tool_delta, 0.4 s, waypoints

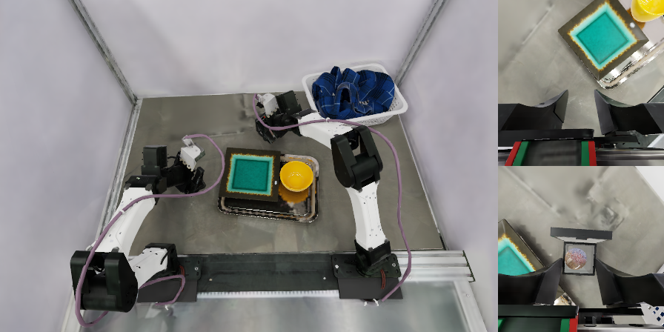R 40 886 666, -49 71 50, 70 -2 72, 68. L -215 818 429, 53 66 53, 72 -2 -70, 57. Camera 938, -5 86 50, 100 5 0

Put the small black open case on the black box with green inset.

R498418451458502539488 L500500500500500500501
